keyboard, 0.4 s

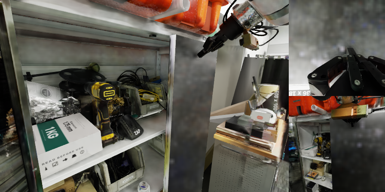R 246 -49 640, -52 62 58, -75 0 -67, 2. Camera 603, 0 21 98, 100 -1 0

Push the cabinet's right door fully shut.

> a4 w3 x1
